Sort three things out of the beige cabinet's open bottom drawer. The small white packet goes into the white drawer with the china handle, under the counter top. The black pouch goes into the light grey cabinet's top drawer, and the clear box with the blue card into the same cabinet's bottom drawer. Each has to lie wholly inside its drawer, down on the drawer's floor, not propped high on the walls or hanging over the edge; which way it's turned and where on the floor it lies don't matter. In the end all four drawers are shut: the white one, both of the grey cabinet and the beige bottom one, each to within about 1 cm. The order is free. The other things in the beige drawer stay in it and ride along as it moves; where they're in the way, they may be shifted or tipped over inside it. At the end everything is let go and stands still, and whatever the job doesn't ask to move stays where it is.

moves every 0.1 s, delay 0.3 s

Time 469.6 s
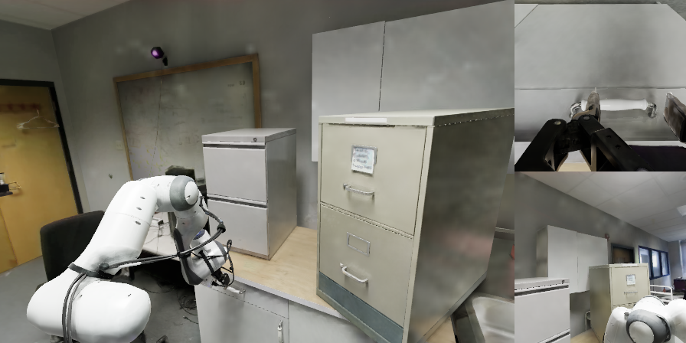C513 R448701512516595528415499552068e427554430

R482485465493498503500
R484494469494498502500
R486500473495498501500
R487503476496498501500
R488503477496499501500
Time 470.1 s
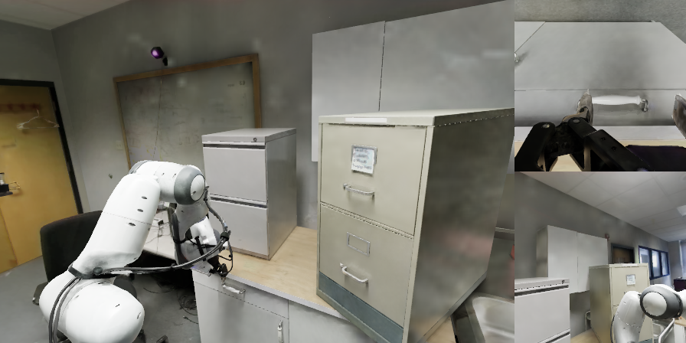C513 R446689507512597522414499552080e435542419

R489502479497499501500
R491501481497499500500
R494499486
R497499492
R498499497
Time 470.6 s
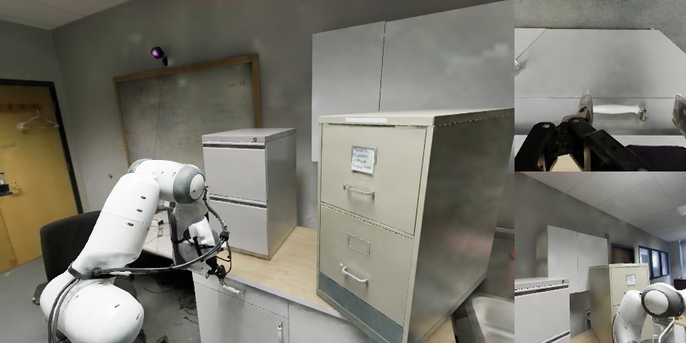C513 R443689503511598519414499551080e435541418

hold
R500501502
R501501503
R502501503
R502501503
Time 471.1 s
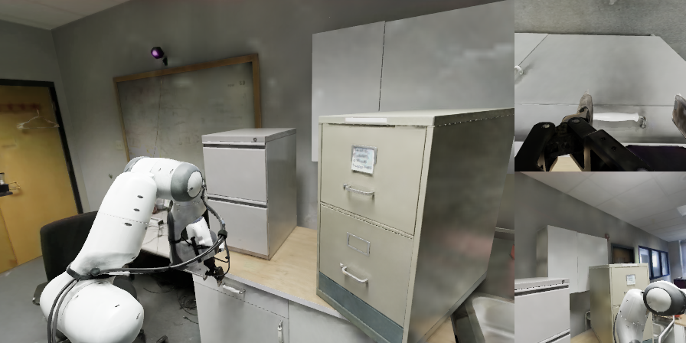C513 R442689500510598518413500550080e434539416

R502501503
R502501503
R501501503
R501501503
R500501502
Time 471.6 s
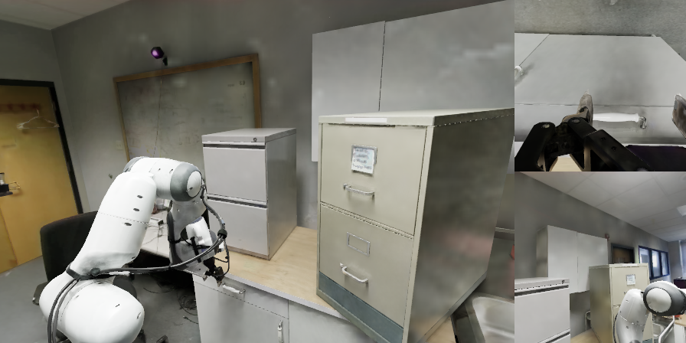C513 R442689500511598518413501550080e434539416

R500502502
R499502501
R499502501
R499502500
R500502500
R500502500
R500502500
R500502501
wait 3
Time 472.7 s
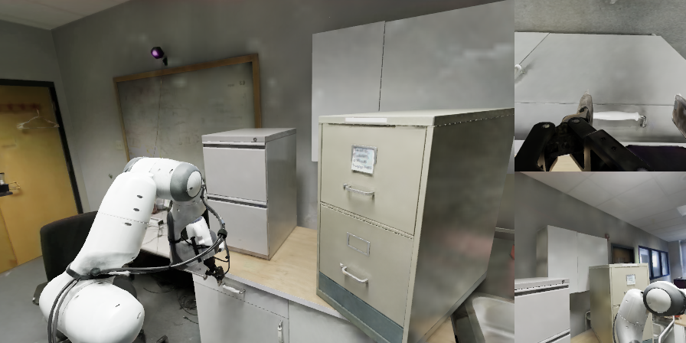C513 R442689500511598518413501550080e434540417

hold
hold
hold
hold
hold
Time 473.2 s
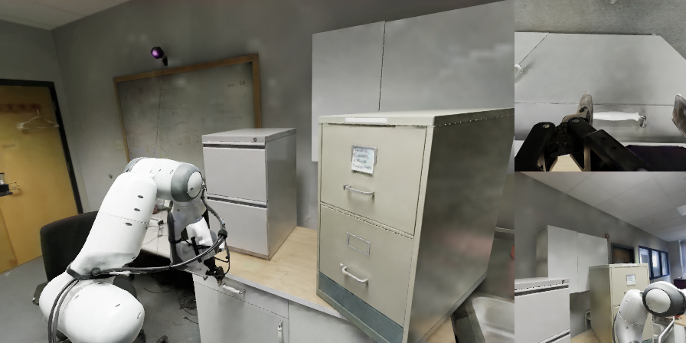C513 R442689500511598518413501550080e434540417

done
